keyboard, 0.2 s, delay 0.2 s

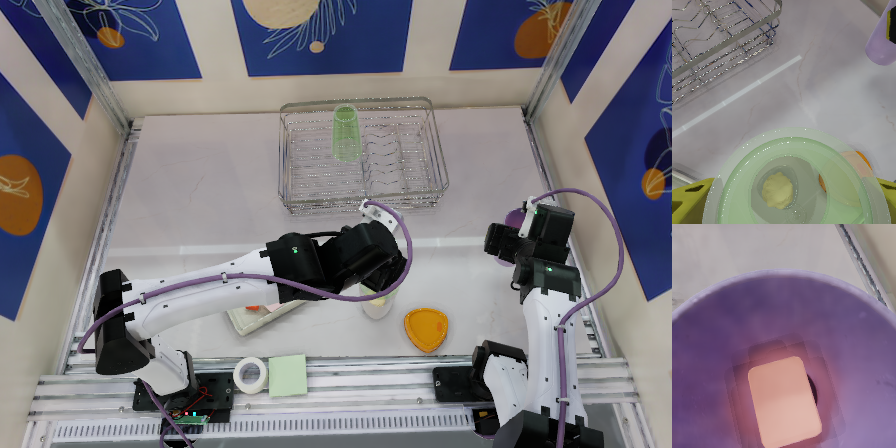R 356 802 426, 20 72 67, 96 0 -28, 80. L 67 713 357, 47 69 55, 81 -8 -59, 66. Camera 968, -2 86 50, 100 2 0

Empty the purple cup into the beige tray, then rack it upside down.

R> a4 r1 w2 j1 x41 L> a6 r3 w21 k1 e1 j1 x40
